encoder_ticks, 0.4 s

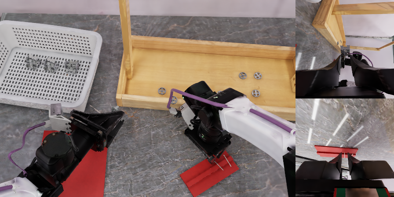R joints 30 103 66 -53 1 -10, 241 -169 29, 1 0 -100, 66 -75 1, 20. L joints -35 76 14 51 -7 -91, 294 85 140, 87 -45 -20, 18 -9 98, 31. Camera -23 -3 841, 47 2 -88, 3 -100 0
2387,3223,2796,1446,2063,1932,20,1652,2910,2208,2623,1966,1015,31

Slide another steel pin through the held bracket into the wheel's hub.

2386,3219,2769,1467,2059,1928,21,1652,2910,2208,2623,1966,1015,0
